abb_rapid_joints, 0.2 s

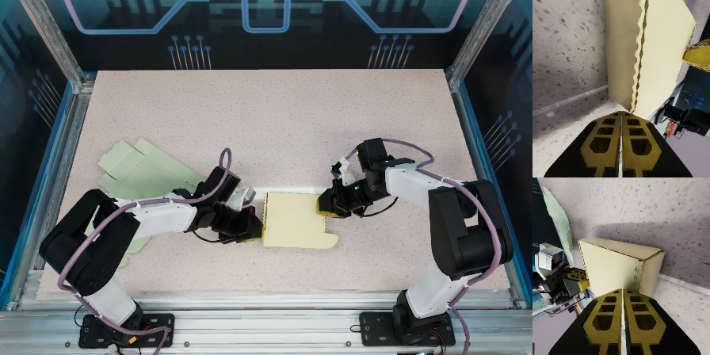R joints 12 96 50 -32 -43 18, 268 -131 52, 0 70 -71, -2 -71 -70, 0. L joints -38 96 43 -9 34 -44, 212 18 35, -3 -68 -74, -4 -73 68, 0. Camera -163 7 951, 50 -1 -86, -1 -100 0
T_ROB_R: MoveAbsJ [11.9,95.8,49.6,-32.1,-42.8,18.0], vmax, fine, tool0;
T_ROB_R: g_MoveTo 0.0;
T_ROB_L: MoveAbsJ [-38.4,95.8,43.2,-8.7,33.5,-44.1], vmax, fine, tool0;
T_ROB_L: g_MoveTo 0.0;

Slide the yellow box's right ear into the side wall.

T_ROB_R: g_MoveTo 0.1;
T_ROB_L: MoveAbsJ [-38.5,96.5,42.6,-8.3,33.9,-44.0], vmax, fine, tool0;
